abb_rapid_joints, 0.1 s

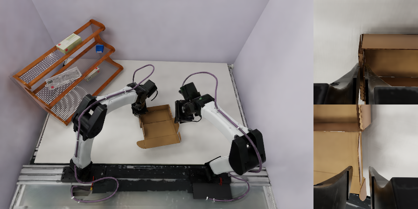R joints 25 81 60 -46 -8 21, 247 -148 110, 29 28 -92, 14 -96 -25, 27. L joints -40 116 88 -53 -14 -51, 308 54 44, 26 7 -96, 20 -98 -2, 8. Camera -184 1 969, 52 -4 -85, 0 -100 5
T_ROB_R: MoveAbsJ [25.5,81.1,59.8,-46.4,-7.7,20.8], vmax, fine, tool0;
T_ROB_R: g_MoveTo 27.4;
T_ROB_L: MoveAbsJ [-40.5,116.3,87.9,-52.7,-13.8,-50.7], vmax, fine, tool0;
T_ROB_L: g_MoveTo 7.6;

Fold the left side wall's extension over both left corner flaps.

T_ROB_R: MoveAbsJ [26.2,81.5,58.0,-43.2,-7.8,20.5], vmax, fine, tool0;
T_ROB_R: g_MoveTo 27.2;
T_ROB_L: MoveAbsJ [-40.5,116.8,87.3,-52.6,-13.0,-50.6], vmax, fine, tool0;
T_ROB_L: g_MoveTo 0.0;
